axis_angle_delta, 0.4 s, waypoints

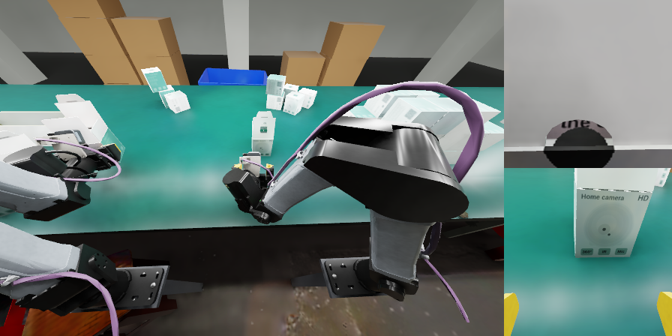R 339 -34 59, 97 -14 -22, -12 -99 9, 92. L 371 510 127, 95 29 -13, 29 -96 -2, 81. Camera -12 -5 466, 64 -4 -76, -4 -100 2

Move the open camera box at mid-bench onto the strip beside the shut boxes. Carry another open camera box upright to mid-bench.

right position: 3.7 -0.6 -0.7; rotation: 0.08 -0.24 -0.97 3.8; gripper: 9.3
left position: 0.0 0.0 0.0; gripper: 7.5
